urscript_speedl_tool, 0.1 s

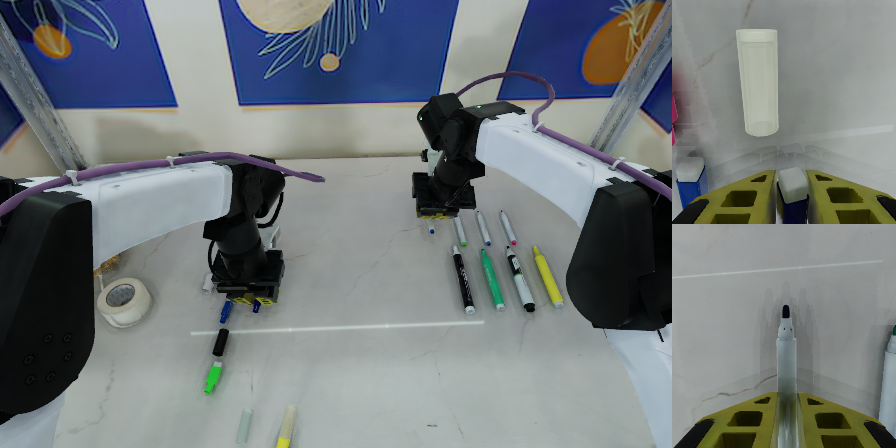R 175 524 517, -5 96 29, 100 5 -1, 8. L -123 537 341, 5 100 -2, 100 -5 -5, 13. Camera 560, 0 73 68, 100 0 0

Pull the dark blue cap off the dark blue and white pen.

speedl(in_tool([-0.007, -0.001, 0.009, -0.01, -0.03, -0.01]), a=5) # right
rq_move(255) # right
speedl(in_tool([0.009, 0.002, 0.001, -0.03, 0.05, 0.01]), a=5) # left
rq_move(255) # left
